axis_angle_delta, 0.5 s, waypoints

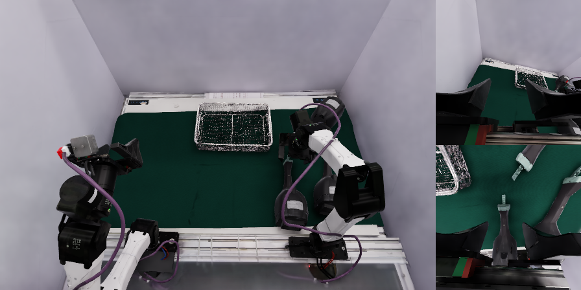R 322 -240 88, 30 -3 -95, -8 -100 1, 86. L 165 314 423, 100 9 3, 8 -97 24, 86. Camera -172 13 964, 54 6 -84, 5 -100 -4

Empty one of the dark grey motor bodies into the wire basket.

right position: 0.5 0.9 -0.8; rotation: 0.26 0.91 -0.33 2.8
